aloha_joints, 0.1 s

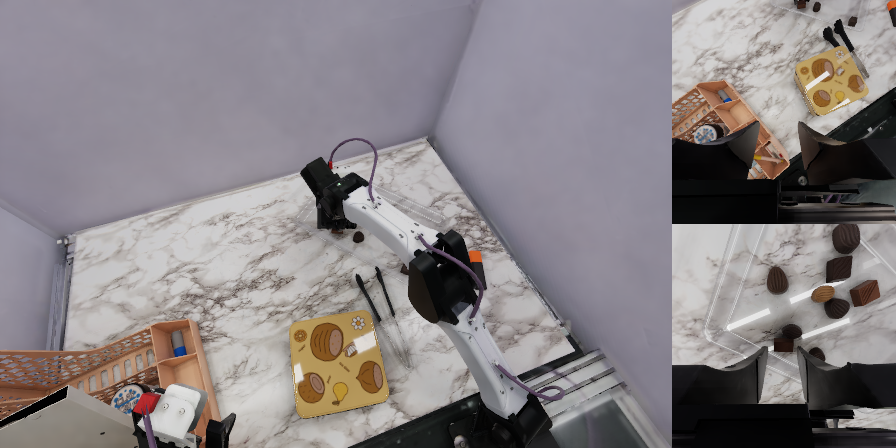R joints 19 148 134 -53 18 34, 545 -158 35, 45 -16 -88, -34 -94 0, 45. L joints -37 40 44 -39 -2 -1, 194 172 208, 68 -45 -57, -56 -83 0, 64. Camera 125 -10 756, 50 -17 -85, -34 -94 -1
[-0.649, 0.692, 0.775, -0.682, -0.037, -0.025, 0.73, 0.331, 2.576, 2.343, -0.927, 0.306, 0.591, 0.52]

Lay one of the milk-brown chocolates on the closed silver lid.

[-0.649, 0.692, 0.775, -0.682, -0.037, -0.025, 0.75, 0.326, 2.593, 2.345, -0.924, 0.296, 0.589, 0.51]
